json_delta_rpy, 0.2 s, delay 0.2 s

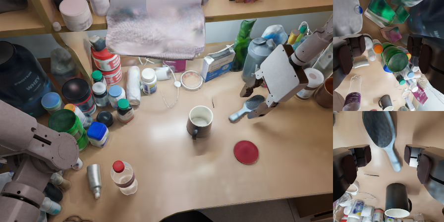R 544 -350 48, 4 25 -97, -100 -2 -4, 82. L 441 436 249, 28 0 -96, 96 -2 28, 102. Camera 71 50 991, 46 -7 -88, -15 -99 0

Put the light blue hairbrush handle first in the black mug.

{"right": {"position": {"x": 3.5, "y": -7.2, "z": 0.8}, "rotation": {"roll": -2.7, "pitch": -0.8, "yaw": 3.1}}}
